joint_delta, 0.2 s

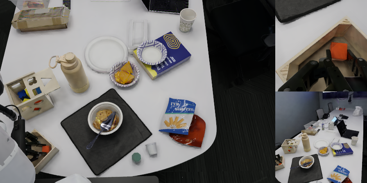R joints 32 38 14 -138 -59 136 1, 264 195 32, 11 -55 -83, -98 -19 0, 31. Camera 12 -212 1087, 45 -1 -90, -2 -100 0

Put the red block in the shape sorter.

R501499503502505497498469
